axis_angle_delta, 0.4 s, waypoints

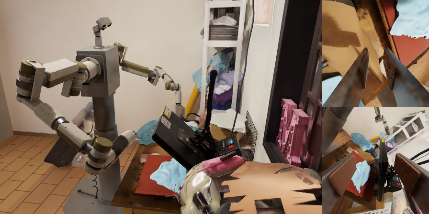R 310 -602 430, 13 97 -20, 65 7 76, 60. L 489 5 187, 2 -45 -89, -43 -81 40, 22. Camera 532 -1494 905, -10 93 -34, 99 10 0

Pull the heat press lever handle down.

right position: 0.0 -1.0 3.6; rotation: 0.81 0.56 -0.20 7.0; gripper: 6.0
left position: 0.0 0.0 0.0; gripper: 2.2
